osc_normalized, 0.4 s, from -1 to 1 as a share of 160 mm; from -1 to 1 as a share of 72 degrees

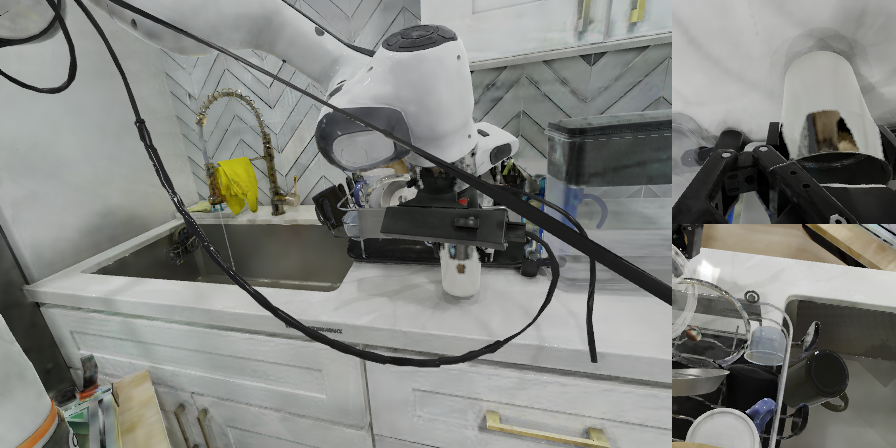R 619 -187 317, 44 15 -89, -35 94 -2, 68. Camera 185 -481 566, 52 78 -33, 80 -59 -12

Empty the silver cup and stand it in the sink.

[-0.253, 0.302, 0.274, 0.001, -0.001, -0.164, 0.36]
